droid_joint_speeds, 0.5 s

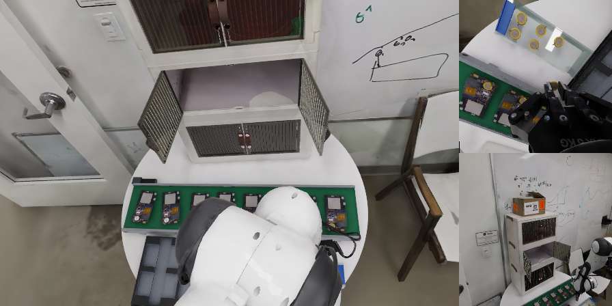R joints -28 52 4 -121 -18 173 -41, 479 -178 84, 2 0 -100, -55 83 -1, 19. Camera 166 -185 1166, 50 20 -84, 14 -98 -15

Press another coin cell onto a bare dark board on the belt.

[-0.02, 0.12, 0.22, 0.32, -0.36, -0.29, -0.85, 1.00]
